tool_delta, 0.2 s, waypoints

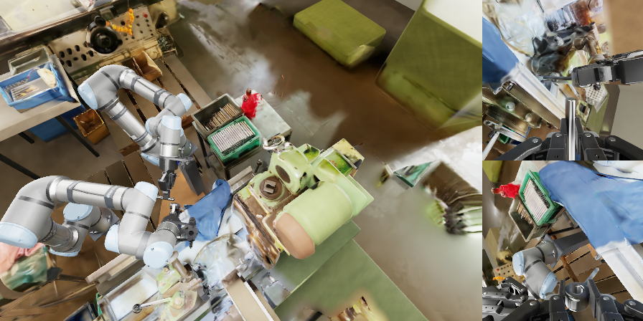R -265 1029 295, -6 76 65, -11 65 -76, 29. L -314 1019 355, -12 60 -79, -13 -80 -59, 12. Camera 1599, -1 89 45, 100 1 0

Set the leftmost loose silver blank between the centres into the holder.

R500500500500500500471 L502515533470500499488
